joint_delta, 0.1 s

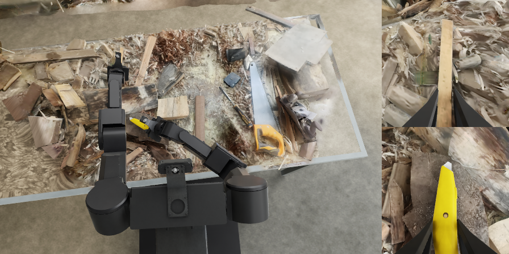R joints -21 2 51 -94 -20 9 59, 358 150 89, 34 64 -69, 89 -45 1, 32. L joints 50 -10 -7 29 -2 -6 -31, 703 301 45, 72 10 -69, -6 -98 -21, 19. Camera -18 -45 1292, 29 0 -96, -5 -100 -1

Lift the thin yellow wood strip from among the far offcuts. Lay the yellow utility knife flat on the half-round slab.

R496494503507506501487468 L500500500500500500500481
